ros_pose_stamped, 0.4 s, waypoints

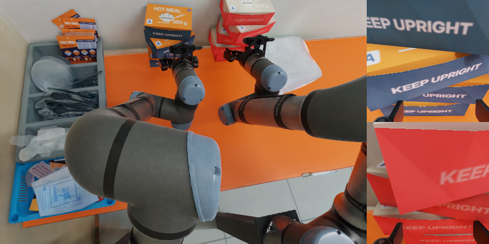R 751 -311 117, 87 0 -50, 0 -100 0, 87. L 738 -42 118, 87 -1 -50, -1 -100 0, 87. Camera 187 83 770, 36 -15 -92, -17 -98 9
right_pose: {position: {x: 0.7514, y: -0.3110, z: 0.1173}, orientation: {x: -0.866, y: 0.001, z: -0.499, w: 0.002}}
right_gripper: {position: 0.0870}
left_pose: {position: {x: 0.7382, y: -0.0422, z: 0.1181}, orientation: {x: 0.866, y: -0.003, z: 0.500, w: 0.003}}
left_gripper: {position: 0.0874}

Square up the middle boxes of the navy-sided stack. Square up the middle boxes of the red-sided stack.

right_pose: {position: {x: 0.7805, y: -0.3116, z: 0.1175}, orientation: {x: -0.866, y: 0.002, z: -0.500, w: 0.001}}
right_gripper: {position: 0.0876}
left_pose: {position: {x: 0.7734, y: -0.0427, z: 0.1186}, orientation: {x: 0.866, y: -0.003, z: 0.499, w: 0.003}}
left_gripper: {position: 0.0876}
